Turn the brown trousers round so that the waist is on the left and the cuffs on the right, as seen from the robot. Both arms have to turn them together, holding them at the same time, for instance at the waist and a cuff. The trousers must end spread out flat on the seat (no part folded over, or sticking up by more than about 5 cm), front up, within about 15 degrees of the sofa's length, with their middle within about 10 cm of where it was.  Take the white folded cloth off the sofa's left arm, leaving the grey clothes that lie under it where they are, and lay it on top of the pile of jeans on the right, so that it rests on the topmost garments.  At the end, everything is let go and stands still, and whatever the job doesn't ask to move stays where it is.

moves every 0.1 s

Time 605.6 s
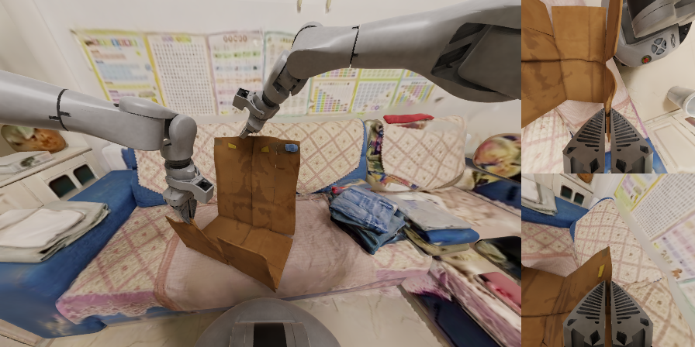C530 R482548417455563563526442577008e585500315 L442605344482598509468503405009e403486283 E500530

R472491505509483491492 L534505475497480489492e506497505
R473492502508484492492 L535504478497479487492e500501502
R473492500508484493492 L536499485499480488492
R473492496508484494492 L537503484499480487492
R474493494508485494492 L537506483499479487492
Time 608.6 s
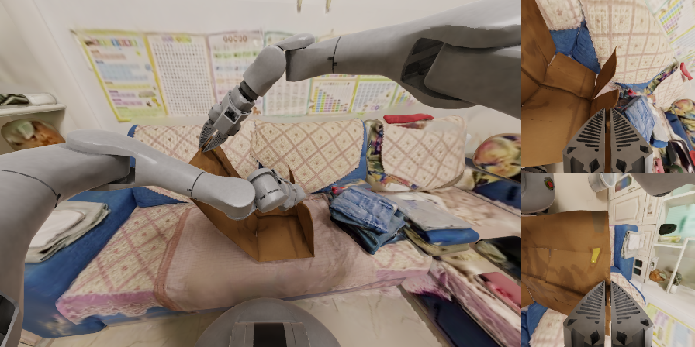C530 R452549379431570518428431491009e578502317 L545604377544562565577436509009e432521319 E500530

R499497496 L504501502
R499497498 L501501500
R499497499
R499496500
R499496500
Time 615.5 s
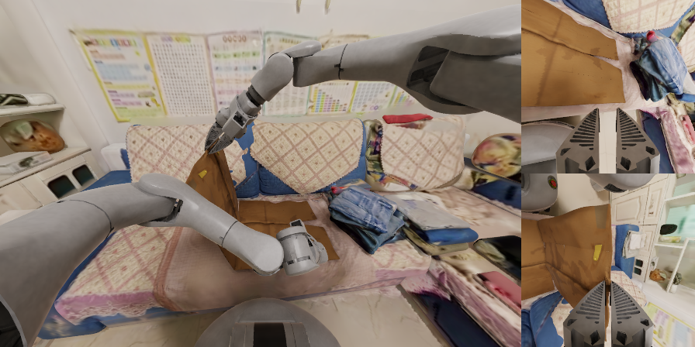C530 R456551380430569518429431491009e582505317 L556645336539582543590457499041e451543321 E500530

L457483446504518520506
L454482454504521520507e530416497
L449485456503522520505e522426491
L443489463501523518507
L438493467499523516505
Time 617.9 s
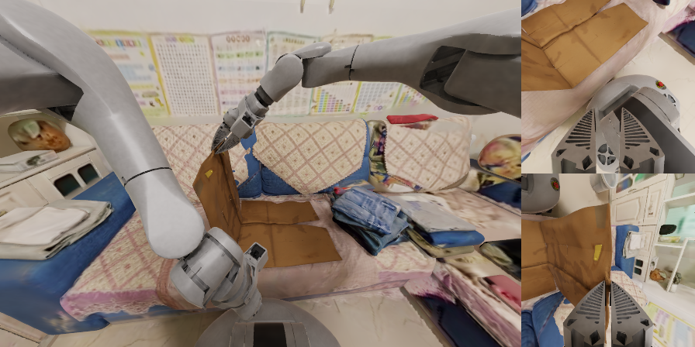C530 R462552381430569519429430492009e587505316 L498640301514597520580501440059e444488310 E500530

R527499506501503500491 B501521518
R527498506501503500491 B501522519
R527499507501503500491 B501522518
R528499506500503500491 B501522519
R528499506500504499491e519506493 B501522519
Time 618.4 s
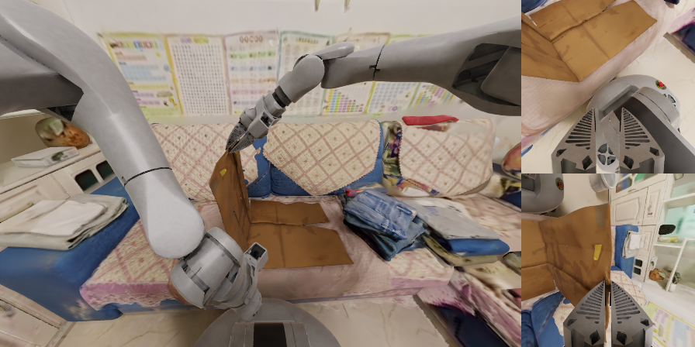C530 R468551378431569522429430495009e590505308 L491640296514597520580501440059e438488305 E500530

R528499504501503499491e519507493 B501522519
R527500504500503500491 B501522519
R527501505500503500491 B501522518
R527501503500503500491 B502522518
R527500502500503499491 B502522518
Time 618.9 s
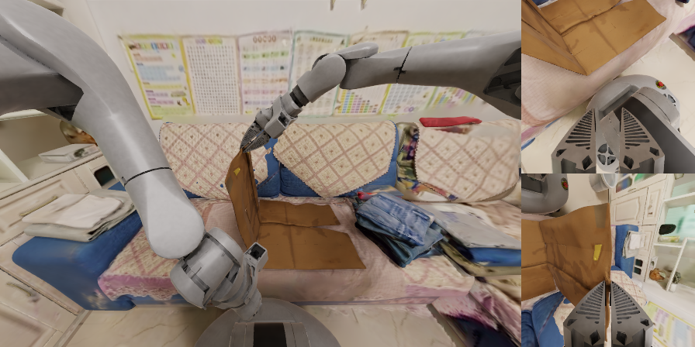C530 R483551383432569525429430499009e601507308 L493640300514597520580501440059e440487308 E500530

R528499502501503499491 B502522518
R527499502 B501522519
R528499502501503500491 B501522519
R528500502500503500491 B501522519
R528499502500503499491e514509491 B501522519
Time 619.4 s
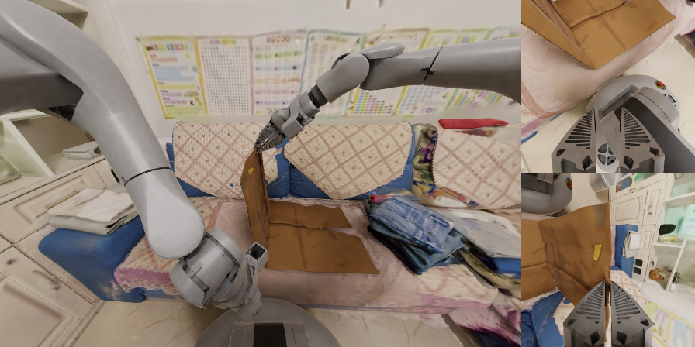C530 R495551383433569529429430502009e608508301 L492640299514597520580501440059e439488308 E500530

R528499501500503499491e514510491 B502522518
R526501501 B502522518
R526501500500502500491 B502523518
R527500500500503500491 B502523518
R527500500500503500491 B501523519
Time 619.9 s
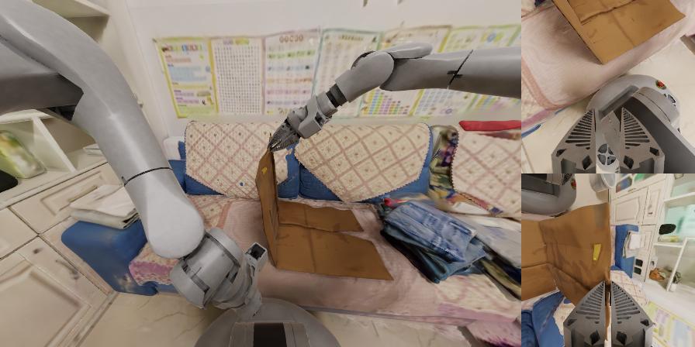C530 R509548385435569532429430506009e615509296 L493637300514597520579501439059e440485310 E500530

R527500499501503499491 B501522519
R527500499 B501522519
R528499499501503499491 B501522519
R528500500500503499491 B501522518
R528499500500503500491 B501522518
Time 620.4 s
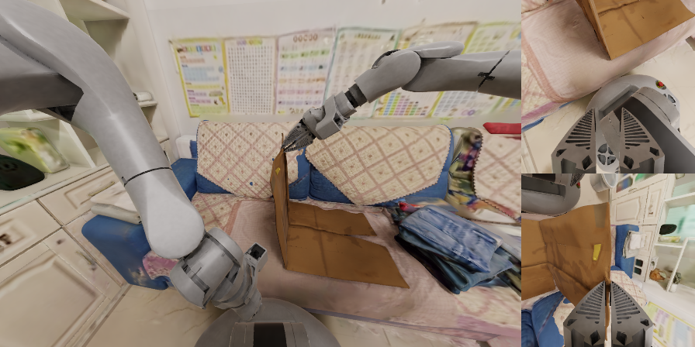C530 R519551383436569535429430509009e618515290 L491640299514597520580501440059e437488308 E500530

R528499499500503500491e510511489 B500522518
R528499498 B500522518
R526502498500503500491 B499522518
R527502498500503500491 B499522519
R527500498500503499491 B499522519
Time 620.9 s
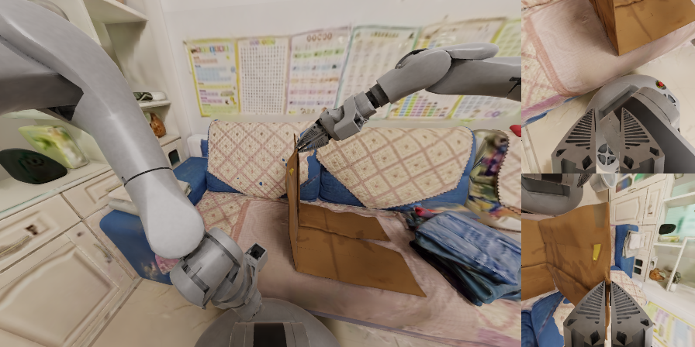C531 R534552381439569539430430514009e623520281 L491641299514597520579501438059e438489309 E500530

R527499497501503499492 B499523519
R527499497 B499523518
R527499496500502500491 B499523518
R527500497500503499491 B499523518
R527499496500503500491 B499522519
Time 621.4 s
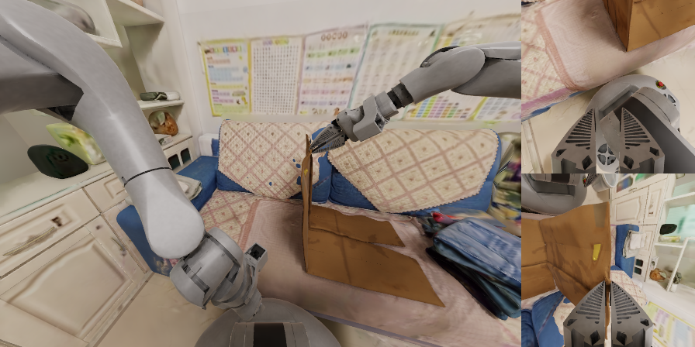C531 R546551380440569541430430515009e627522278 L492640298514597520580501440059e438488308 E500530

R526499495500503500492 B499522519
R526499495 B499522519
R526499495500503500491 B499522518
R526499495500503500492 B500522518
R526499495501503500492 B500522518
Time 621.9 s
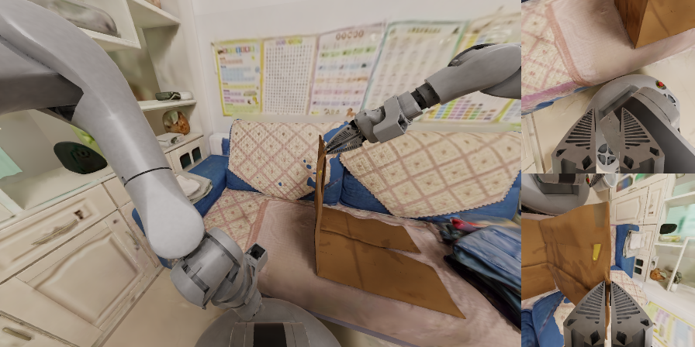C531 R559554375443569544431430520009e628527268 L491642297514597520579501438059e438490307 E500530

R525499494 B500523519
R526499494500502499492 B499523519
R516499497 B499518513
R506498499e501505499 B499513508
Re501505500 B499508504
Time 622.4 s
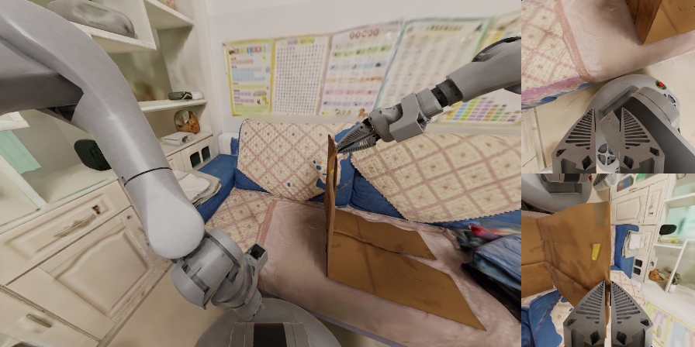C530 R569547375444569546431430520009e631524268 L493637298514597520579501439059e440485308 E500530

R499505499
R500504499
hold
hold
hold
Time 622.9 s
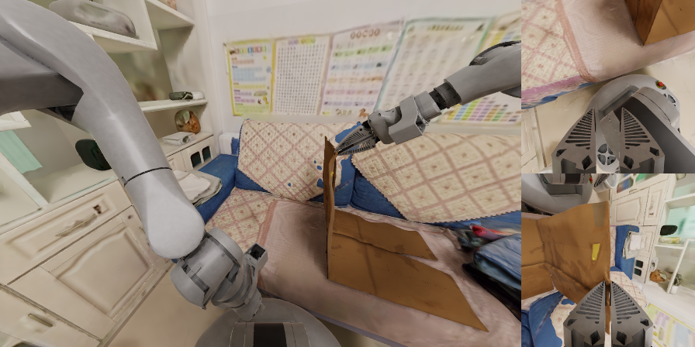C530 R569549375444569545431431521009e631525268 L494637298514597520579501439059e440485308 E500530

hold
hold
hold
hold
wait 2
R484505502 L483498510501499500500
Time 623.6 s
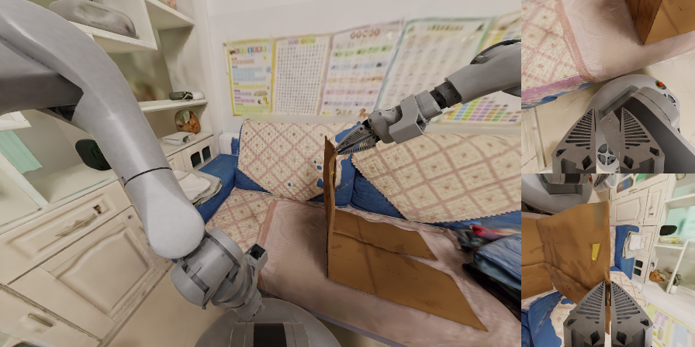C530 R568549375444569545431431520009e631525269 L492638299514597520580501439059e438484306 E500530

R468509503501501501492 L467495519502498499500
R455516506 L456488531503497498500
R450521507 L451484539504496498500
R448527509 L449480548506495498500e445477452
R448529510500501500492 L449478552507495498500e383530427
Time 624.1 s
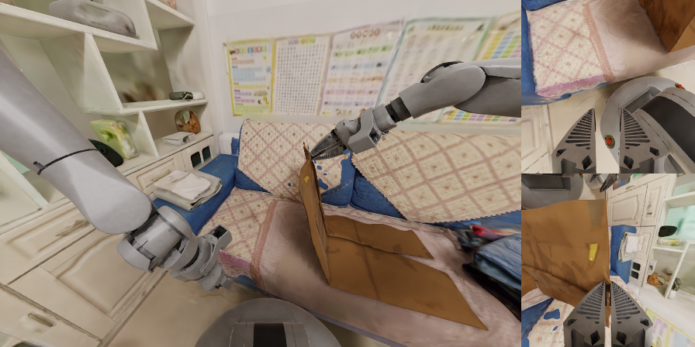C530 R544556378443567547432429520008e631526271 L468633313514596525583503444059e417478290 E500530

R450536511 L452477554507495497500
R452541511500500500492 L446477557506493497500e373626390
R455544510 L438474565507493496500e410612405
R456547509 L432471572508492496500e445584427
R457549510e487514527 L435466572508491498500e473552452
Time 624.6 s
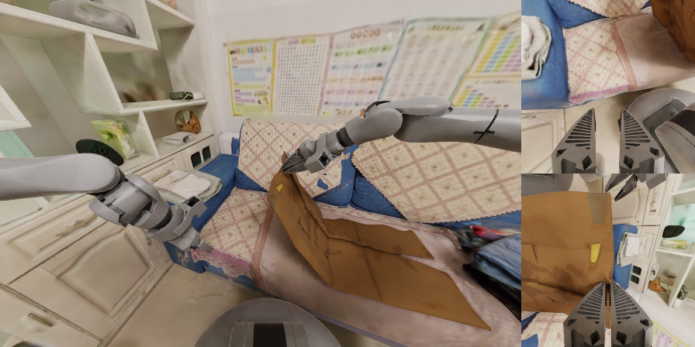C530 R520574384443566548433428518008e626527281 L445623338513593535586506450059e382501262 E500530

R459550509e484517528 L450463563509492499500e492518479
R460555508499500500492 L462462557509494503500
R460554509 L466462555508494507500
R460553510 L469471552507494509500
R461552511 L469475553507495510500e519471530
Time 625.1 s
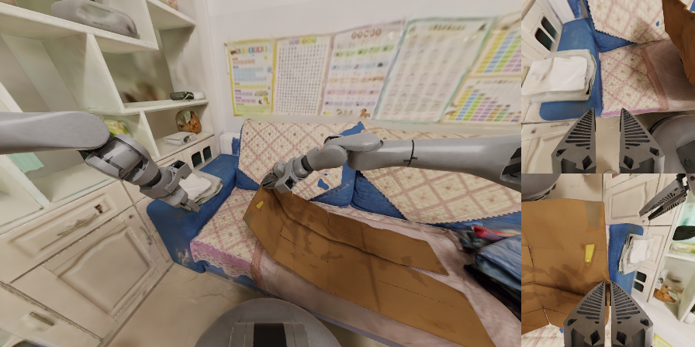C530 R500597389442566548433428518008e616535295 L427602369501586551590521462059e385493264 E500530

R462551511 L475484559507496510500e522479538
R462552510500500500492 L480496562506496509500
R463553509e469534520 L488506563505497508500
R465553509501500500492e467536516 L494508564506498507500
R466556508 L500512556504499505500e528509545
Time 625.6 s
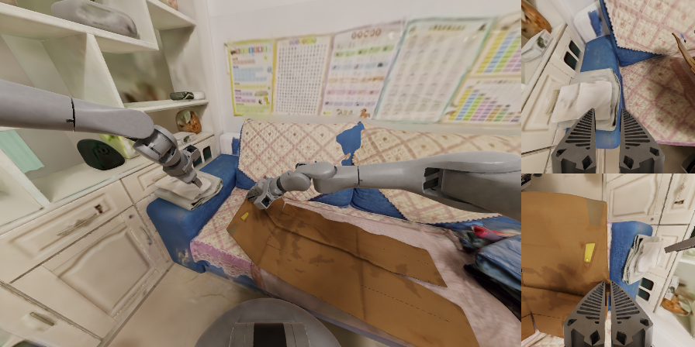C530 R484618394442565549433428517008e603547305 L420597399488578561588536471059e398486283 E500530

R466557508 L502513548503499504500e524514539
R468558507 L501517536501499503500
R470559506500500500492 L503514531502500503500
R473560505 L503507518
R476562503 L502504505
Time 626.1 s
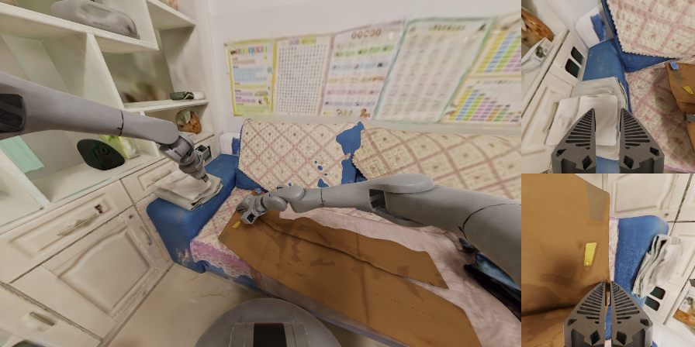C530 R467646401441564550435426517008e582563309 L421601417484574565587542473059e408491297 E500530

R479555501500499499492e462535491
R482547499e465531489
R487539498500500500492
R489531498
R493518499
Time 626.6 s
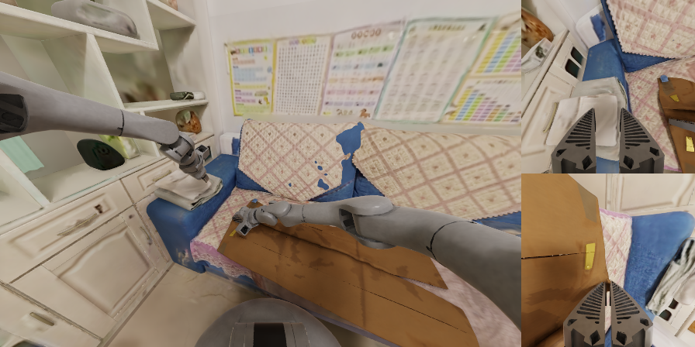C530 R460664402441564550435426517008e567575305 L421601417484574565587542473059e408491297 E500530

R497509497
R500504498
R501503499
R501503499
R501503499
R501503499
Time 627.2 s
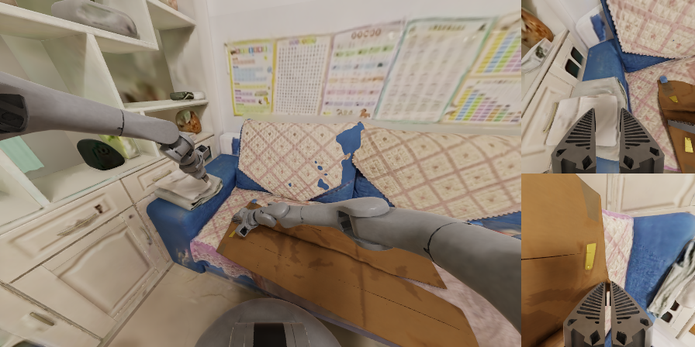C530 R460665402441564550434426517008e566575305 L421601417484574565587542473059e408491297 E500530

R501502499
hold
hold
hold
hold
R501501500500500500532
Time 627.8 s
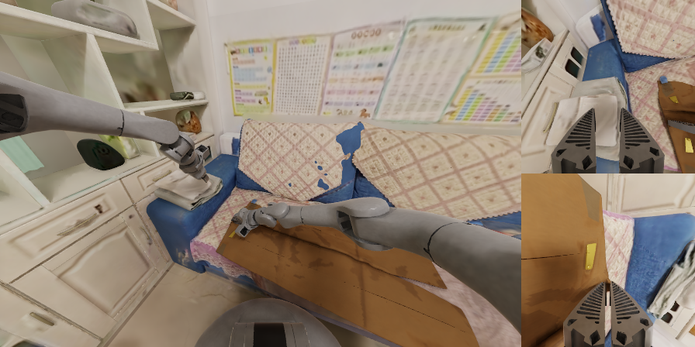C530 R460666401441564550434427517012e566576305 L421601417484574565587542473059e408491297 E500530

R501501500500500500532
R500500500500500500524
R501501501500500500505
R501501501
hold
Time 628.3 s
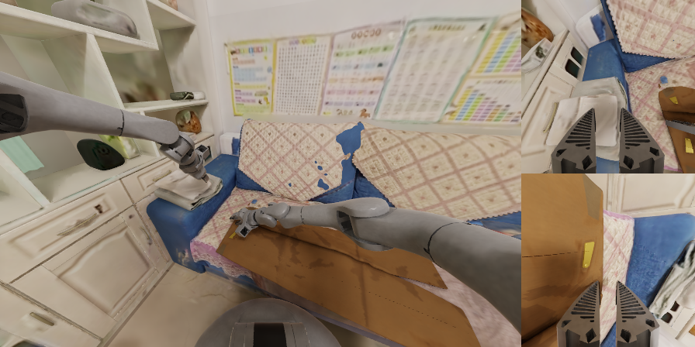C530 R460666401441564550434426516037e567575305 L421601417484574565587542473059e408491297 E500530

hold
R506489495
R512479490500501500500
R522465491501502499500
R529456493502503498500
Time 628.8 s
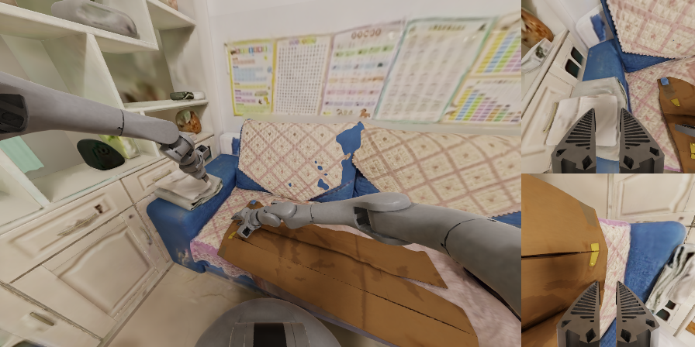C530 R465658395442565550433428518038e579571305 L421601417484574565587542473059e408491297 E500530

R542449496503503497500
R552447499505504495500
R559448509507505493500
R560450516508505492500
R562454523510505491492e536477486
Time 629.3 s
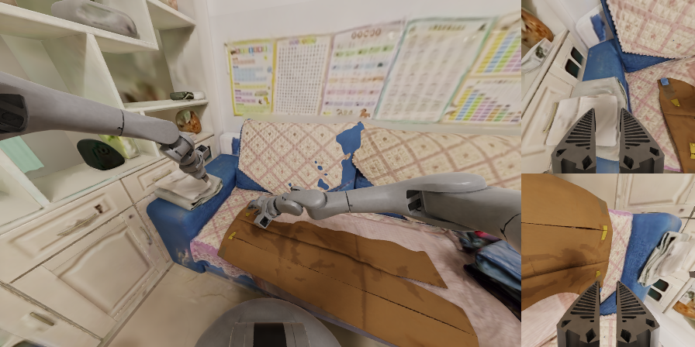C530 R491637395454567559426435516036e601557303 L421601417484574565587542473059e408491297 E500530

R562457526511504491492e532481485
R562462528511505490490
R562465530511505489495
R562470533511505489492
R563474536511505489495
